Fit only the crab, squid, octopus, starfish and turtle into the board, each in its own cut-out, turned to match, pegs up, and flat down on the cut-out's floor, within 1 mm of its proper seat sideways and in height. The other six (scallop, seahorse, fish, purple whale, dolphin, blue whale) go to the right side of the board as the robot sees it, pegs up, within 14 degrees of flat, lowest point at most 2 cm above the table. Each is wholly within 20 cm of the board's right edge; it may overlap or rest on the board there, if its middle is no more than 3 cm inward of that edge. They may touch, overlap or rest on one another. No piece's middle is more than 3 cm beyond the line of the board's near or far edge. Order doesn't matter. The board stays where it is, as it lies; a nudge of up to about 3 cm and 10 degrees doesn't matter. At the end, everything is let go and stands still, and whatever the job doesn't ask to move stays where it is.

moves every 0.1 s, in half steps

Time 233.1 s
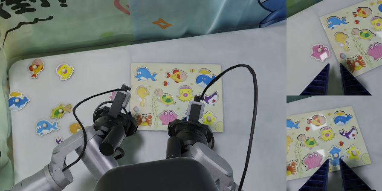C576 R533774299509578562599499486025e578721221 L484775307523579556593500463026e417716230

R375504486504442500500e489506513 L388498554500476500500e465486487
R373504486504444500500 L386502551500476500500e471488486
R373504486504444500500 L386504551500476500500
R371502486504442502500 L386504553500476500500
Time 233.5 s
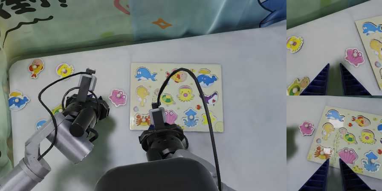C576 R507774297482576562596499528025e576722227 L461775318514579560598499479026e410713229

R373502486504442502500 L386502553500476500500
R375502488504444502500 L385500555500476502500
R375502488502444502500 L385500555500476502500
R375502488504444502500 L385500555502476500500
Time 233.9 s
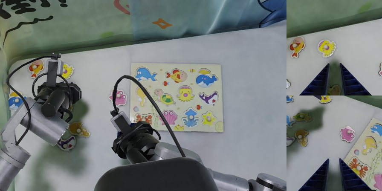C576 R480775294456574551576500565025e571722240 L438775330503579561600499495026e406709232

R376504490504444502500e455492569 L385502555502476500500
R377508487504444502500 L386506553500478502500
R392512492504452504500 L398510548500480502500e508492529
R408516493502458502500 L409512541500480500500e514496527
